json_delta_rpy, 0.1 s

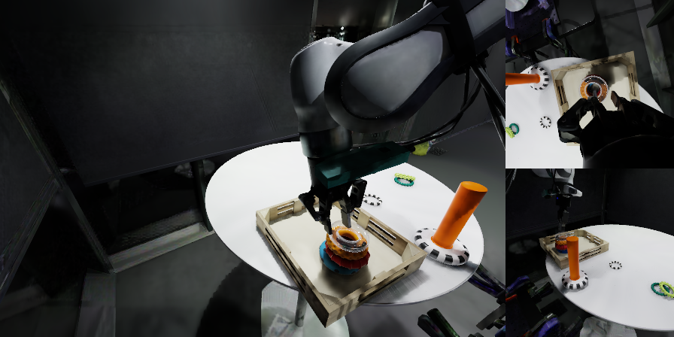R 479 244 125, -25 -9 -96, 29 94 -17, 39. Camera 285 553 445, 77 -42 -48, -50 -87 -4

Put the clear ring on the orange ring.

{"arm": {"position": {"x": -9.8, "y": -5.1, "z": 0.5}, "rotation": {"roll": 0.8, "pitch": -2.1, "yaw": 3.0}, "grip": 0.18}}
